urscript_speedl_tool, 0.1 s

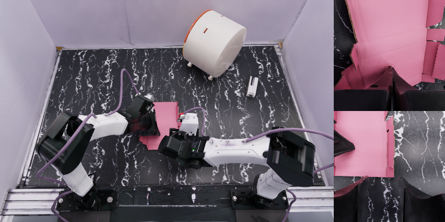R 49 883 380, -7 65 76, 100 9 1, 52. L -41 928 449, 44 81 38, 89 -45 -7, 0. Camera 946, 0 86 51, 100 0 0

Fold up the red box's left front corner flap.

speedl(in_tool([-0.032, 0.001, 0.023, 0.00, 0.00, 0.00]), a=5) # right
rq_move(108) # right
speedl(in_tool([0.000, 0.000, 0.000, 0.00, 0.00, 0.00]), a=5) # left
rq_move(255) # left
